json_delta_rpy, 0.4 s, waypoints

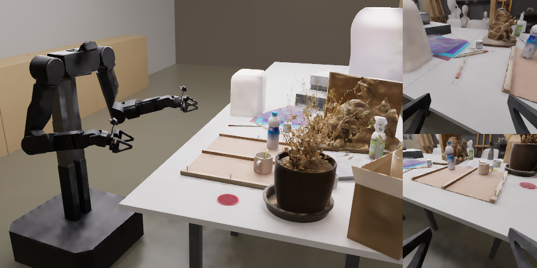R 533 -156 130, 85 49 -20, 50 -87 0, 100. L 574 474 154, 88 45 -18, 46 -89 0, 99. Base. Camera 1534 -1548 787, -39 85 -34, 91 42 0

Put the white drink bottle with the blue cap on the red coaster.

{"right": {"position": {"x": 0.2, "y": 0.0, "z": 0.2}, "rotation": {"roll": 0.0, "pitch": -0.1, "yaw": 0.0}, "grip": 0.99}, "left": {"position": {"x": 0.1, "y": -0.2, "z": -0.2}, "rotation": {"roll": 0.0, "pitch": 0.1, "yaw": -0.1}}, "base": {"forward": 18.1, "left": -4.8, "turn_left": -0.8}}
